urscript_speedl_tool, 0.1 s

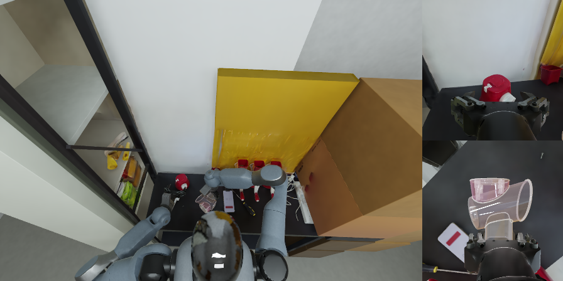R 48 1221 498, 5 100 5, -72 1 69, 58. L -197 1159 550, 15 50 86, 98 0 -17, 103. Camera 1275, 2 77 64, 100 -3 0

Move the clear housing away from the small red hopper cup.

speedl(in_tool([0.073, -0.016, 0.064, -0.05, -0.03, -0.06]), a=5) # right
rq_move(211) # right
speedl(in_tool([0.000, 0.000, 0.000, 0.00, 0.00, 0.00]), a=5) # left
rq_move(1) # left
